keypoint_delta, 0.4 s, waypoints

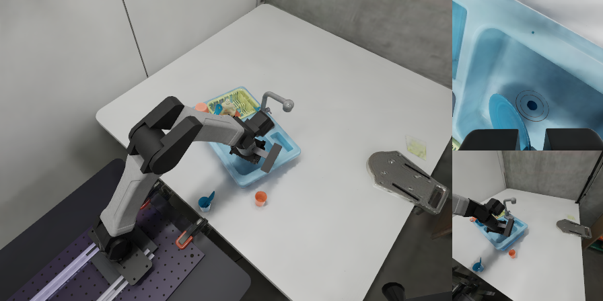R 45 783 516, 18 92 35, -48 40 -78, 2. Camera 897, 0 84 54, 100 0 0

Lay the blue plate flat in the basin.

R501521506502498501508495507
